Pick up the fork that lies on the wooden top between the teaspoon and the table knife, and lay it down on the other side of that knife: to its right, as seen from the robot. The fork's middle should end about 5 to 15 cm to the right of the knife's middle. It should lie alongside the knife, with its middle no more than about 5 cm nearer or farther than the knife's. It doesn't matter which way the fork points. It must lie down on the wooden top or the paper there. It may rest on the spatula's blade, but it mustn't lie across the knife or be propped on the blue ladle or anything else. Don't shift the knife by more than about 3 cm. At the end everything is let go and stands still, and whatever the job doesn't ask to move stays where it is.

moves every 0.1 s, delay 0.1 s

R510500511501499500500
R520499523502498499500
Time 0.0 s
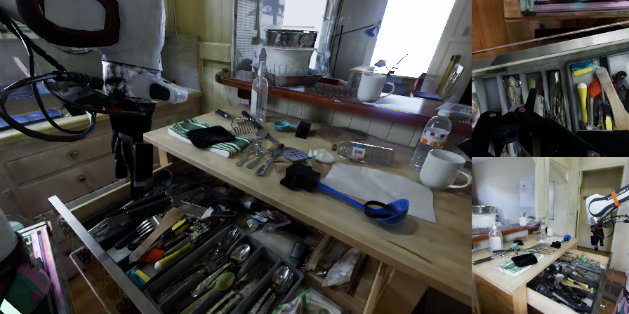C529 R454567339486597480437507578084e358470304

R520499524
R525498532502498500500
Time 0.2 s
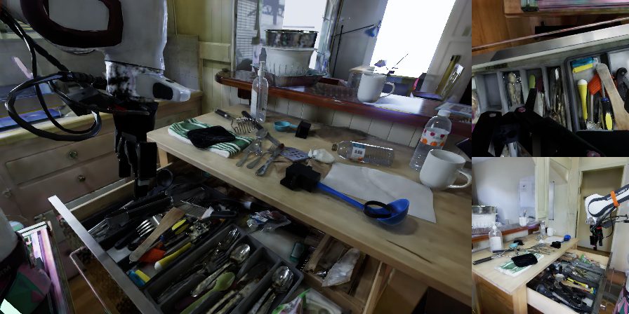C529 R456567341488597480437508577084e360469305

R529498536503497500500
R533498541503497499500
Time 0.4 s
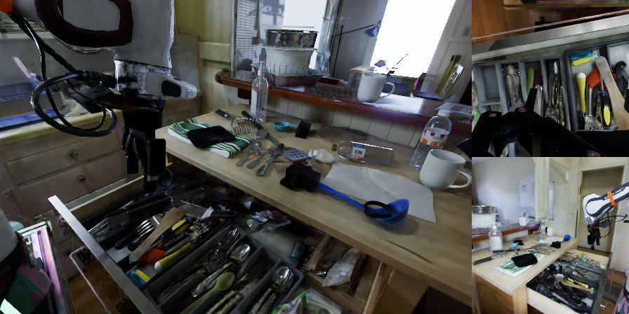C529 R459567345488597481436507576084e364468306

R536498543503497499500
R536498544503497500500
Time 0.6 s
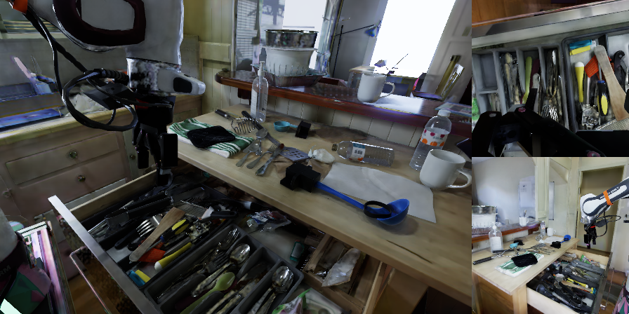C529 R464567350490598482434507575084e368466309

R537498545503497500500
R537499545503497500500
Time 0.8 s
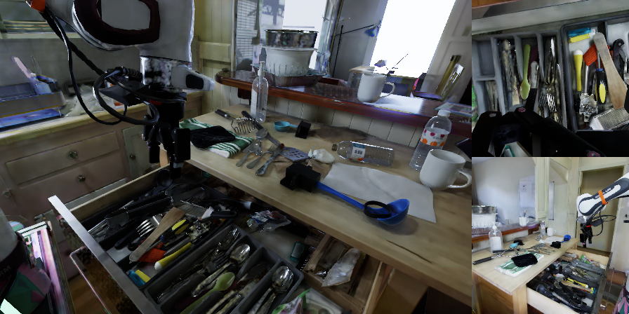C529 R469566357491598484433506574084e375464313

R538499545504497500500
R537499545504497500500
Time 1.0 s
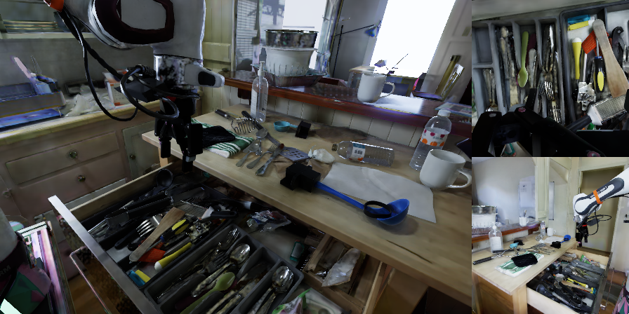C529 R474566363492599485432506573084e380463316

R537500544504496500500
R537500544504496500500
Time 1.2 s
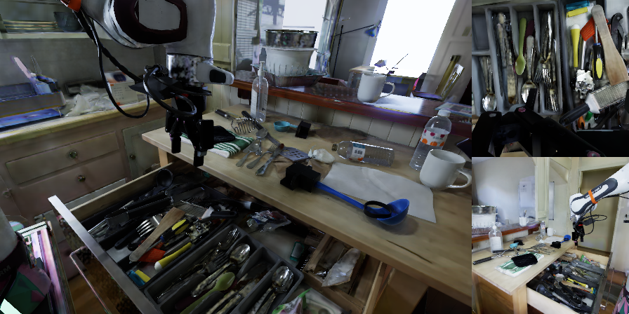C529 R479566368493599486431505573084e385463320

R537500544504496500500
R538501545504495499500
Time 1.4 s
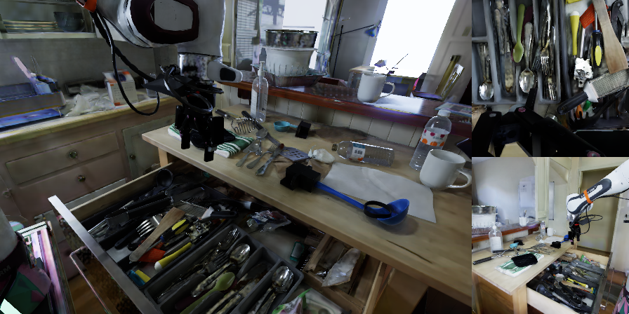C529 R483566373494599488431505572084e389462322

R538502545504495499500
R538502545504495499500
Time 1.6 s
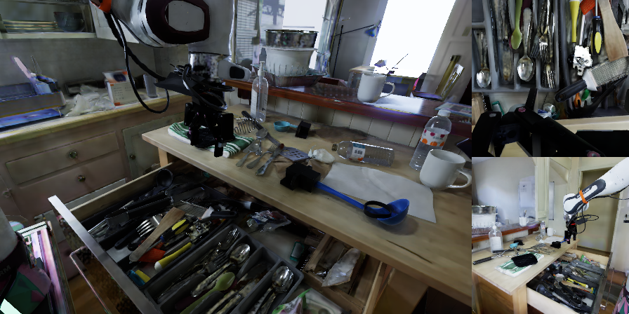C529 R489566380495599489429504570084e395463327

R537503545504495500500
R538503545504495500500
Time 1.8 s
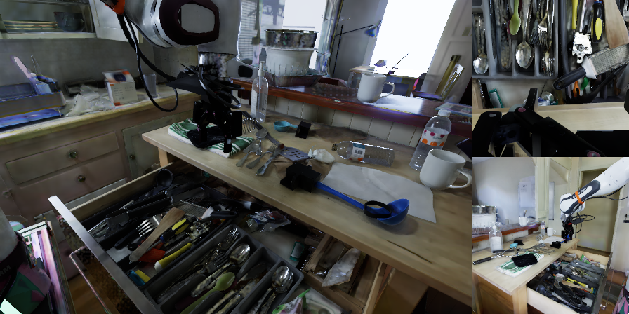C529 R493566384496599490428504569084e398463330

R538504545504496500500
R538505545504496499500
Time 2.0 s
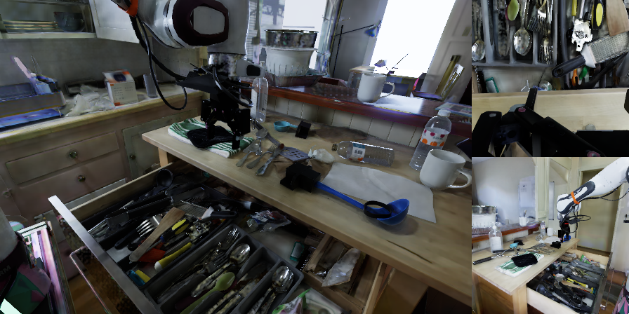C529 R497567389496600492427503568084e403464334

R538506545504495499500
R538506545504495499500
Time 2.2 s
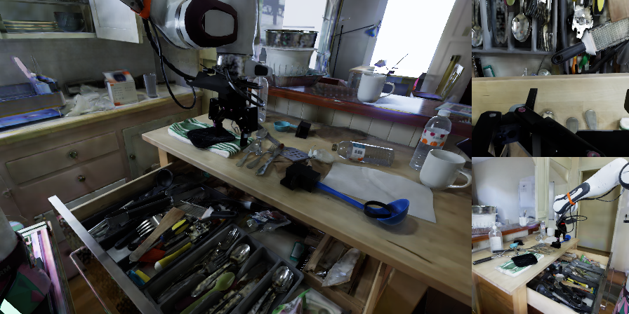C529 R504568397498600493426503567084e408466338

R538506545504495499500
R538506546504495499500
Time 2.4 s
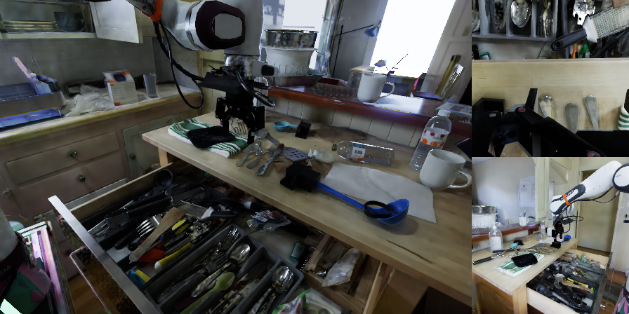C529 R508569402498600495424502565084e413469342

R538507546504495499500
R538508546504496499500
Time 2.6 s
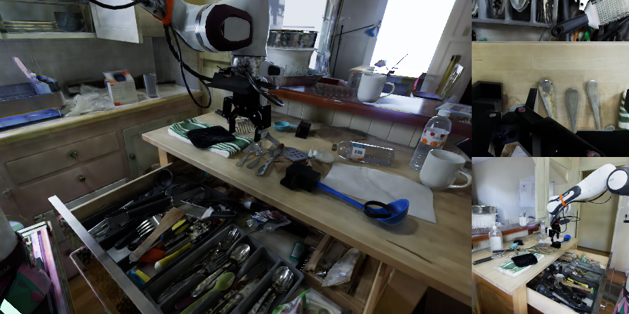C529 R512569406499600496423502564084e416470345

R536508543504496500500
R532507538503497500500
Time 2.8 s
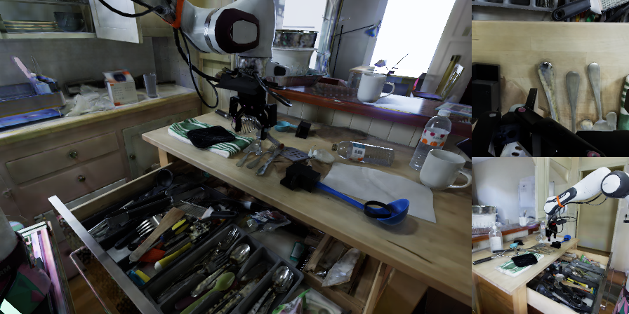C529 R517570412500600497422502563084e420473348

R527506532502497500500
R518503523
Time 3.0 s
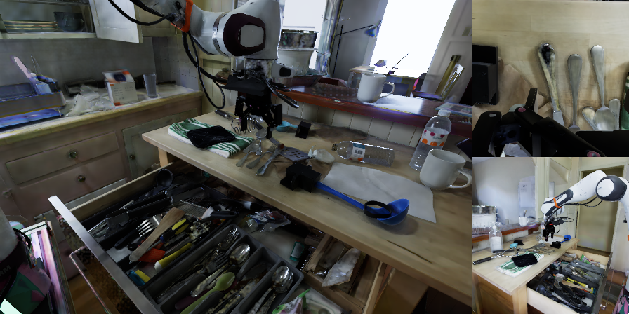C529 R521572417501600499422502562084e424477352

R514502519
R511500517
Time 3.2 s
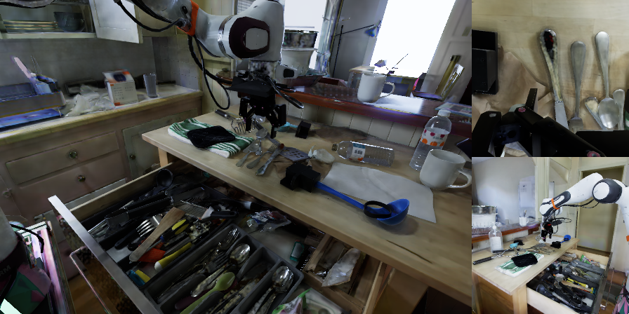C529 R525573420502600499422502562084e427479354

R509500515
R507500514
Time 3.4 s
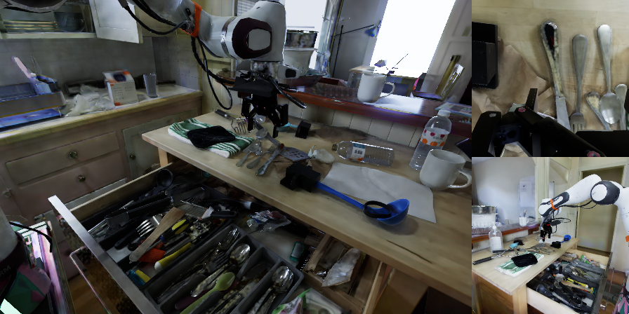C529 R526573422502600499421502562084e428480355

R506501513
R506501513
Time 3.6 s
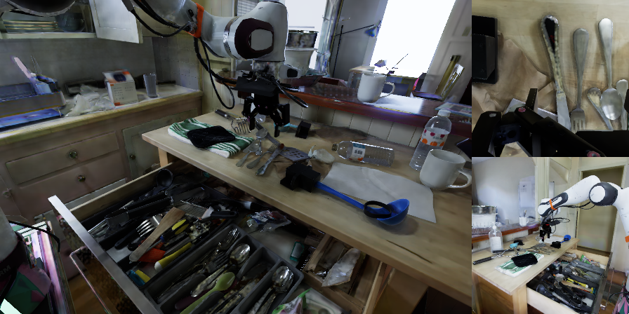C529 R528573423502600499421502562084e430482356

R506501512
R505500512
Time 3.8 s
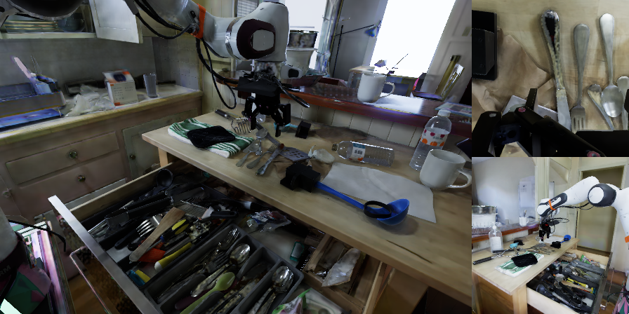C529 R528573424502600499421502562084e430483357

R503500509
R501499507
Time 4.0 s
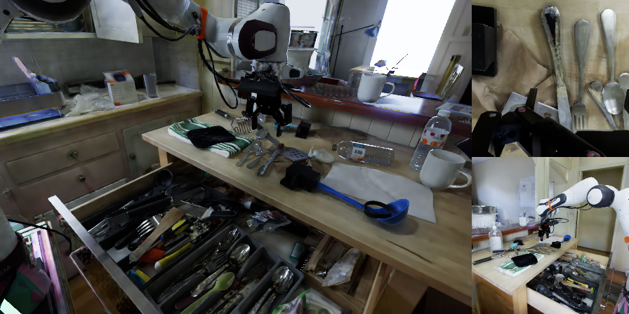C529 R529574425502600499421502562084e431484358

R499499505
R498499505
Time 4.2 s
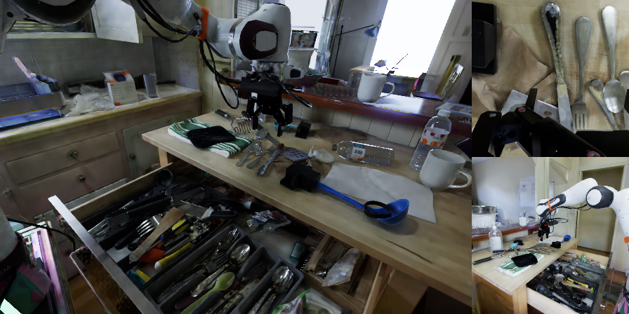C529 R530574426502600499421502561084e432485358

R497499504
R497499504
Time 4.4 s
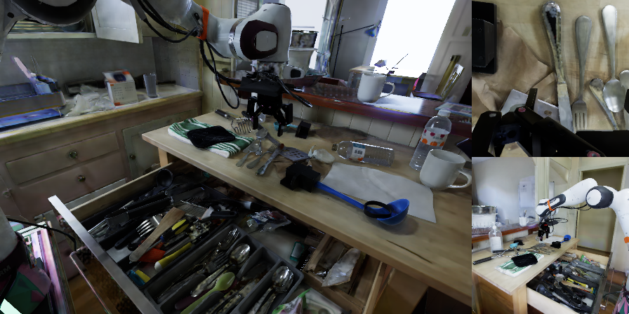C529 R530574426502600499421502562084e432485358

R498499503
R499499502
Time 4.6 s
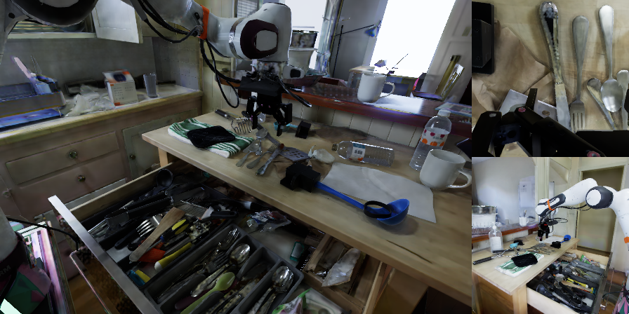C529 R529573427501600499421501561084e432485359

hold
hold
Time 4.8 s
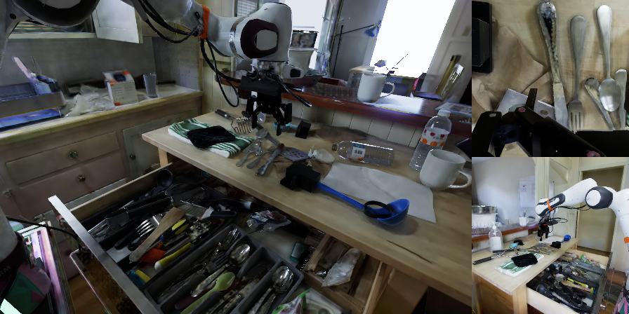C529 R529573427500600500421501561084e432486359

hold
hold
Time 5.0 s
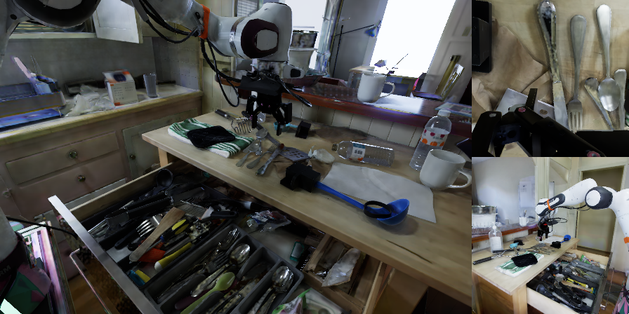C529 R529573427500600500421500561084e432486359

hold
R497510500500500500460
R494520502500499500460
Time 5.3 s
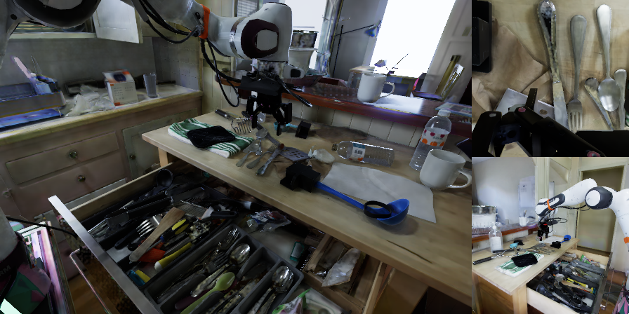C529 R529573427500600500421500561082e433486359

R491533502500498500460
R491540503501498500460
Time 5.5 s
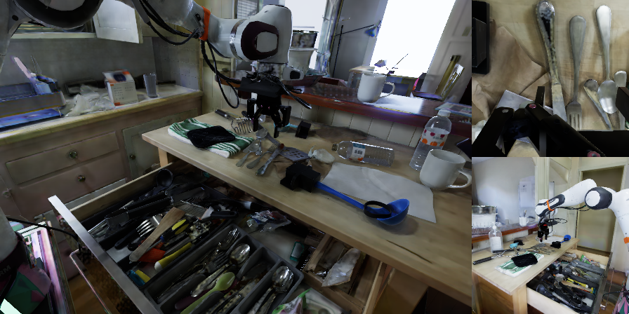C529 R528577428499600499420500560061e433487360

R492537503501498499464
R494532501501499498473
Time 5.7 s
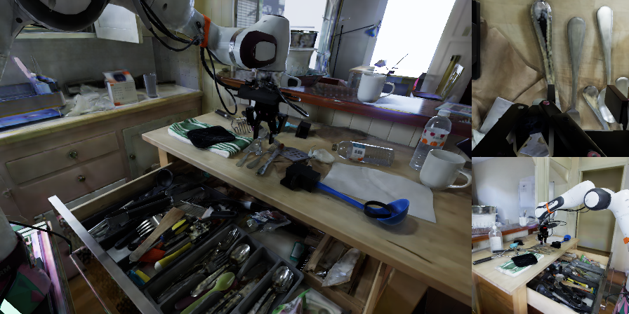C529 R527583428498600498420500559042e434488361

R496526501502499498483
R497521500502499498492
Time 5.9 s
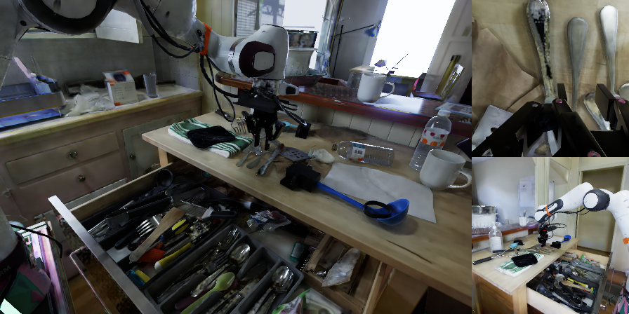C529 R527586428498600498419500559029e434488361

R497517500
R497514500
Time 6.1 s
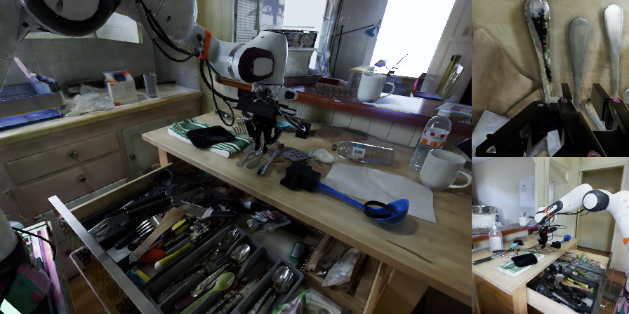C529 R527590428498600498419500559025e434489362

R498512500
R498512501
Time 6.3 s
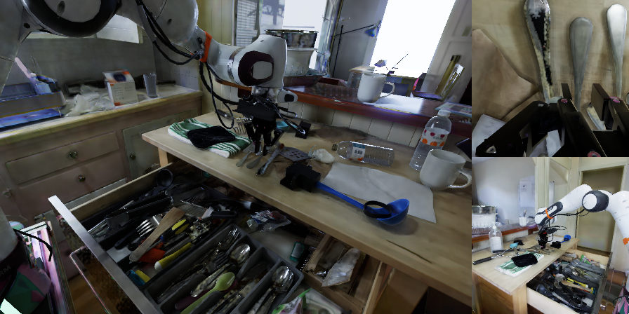C529 R527591428499600498419500559025e435489362

R498512501
R498512501
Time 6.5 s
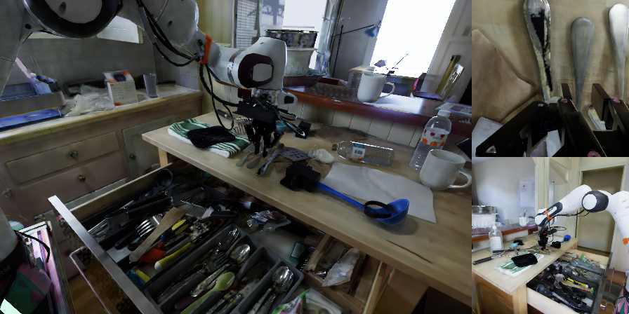C529 R527593428499600498419500559025e435490362

R497511501
R497508501
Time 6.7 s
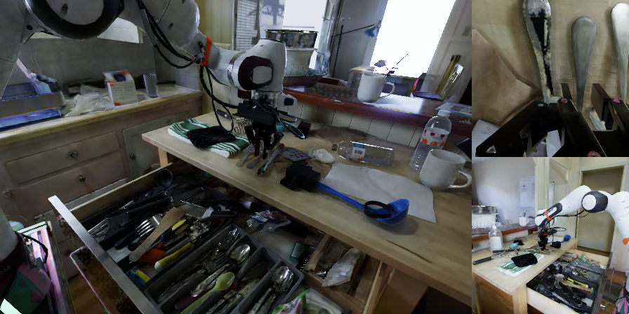C529 R527594428499600498419500559025e435490362

R497505501
R497503501
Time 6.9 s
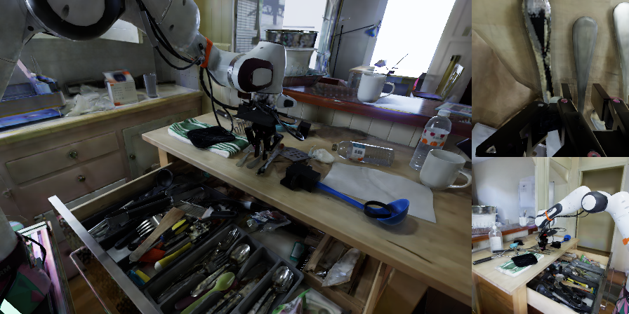C529 R527595428499600498419500559025e435490362

R497502501
R497501500
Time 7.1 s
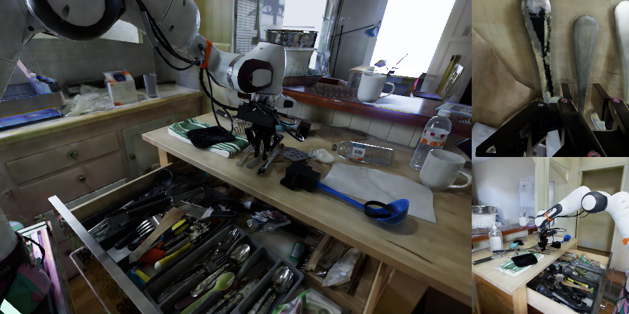C529 R527596429500600499419500558025e435490363

R497499499
R497497498
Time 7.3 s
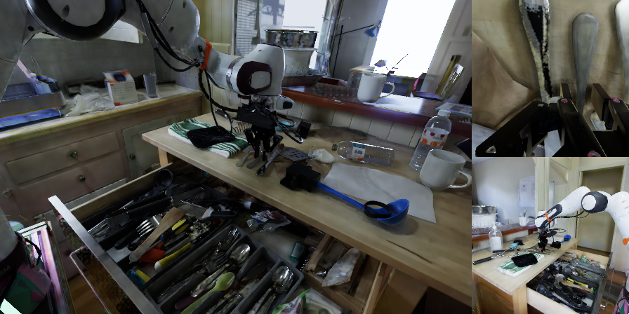C529 R527597429500600500419500558025e435490362

R497495497
R498496497
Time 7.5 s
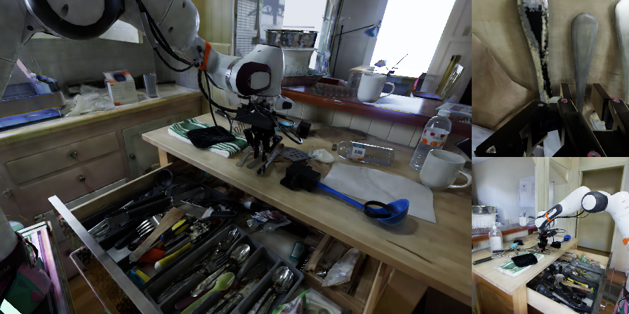C529 R527597429500600500419500558025e435490362

R499497498
hold
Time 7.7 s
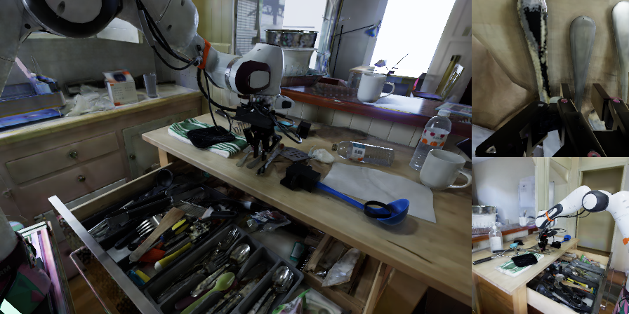C529 R526596428500600500419500558025e435489362

hold
hold
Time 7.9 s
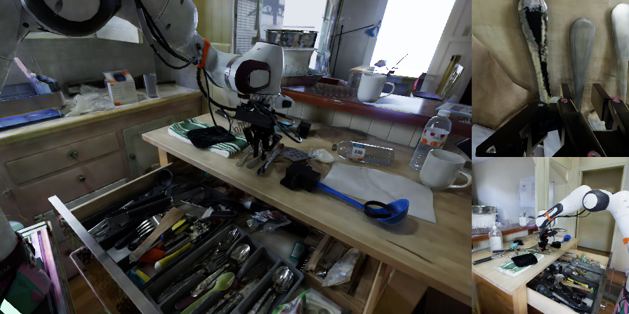C529 R526595428500600500419500559025e434489361

hold
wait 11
R501501501500500500475
